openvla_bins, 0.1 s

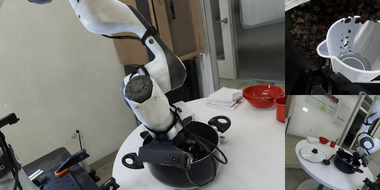R 134 199 661, 42 64 64, -85 3 53, 73. Camera 469, -23 -92 -32

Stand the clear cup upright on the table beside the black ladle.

125 115 123 119 125 125 103
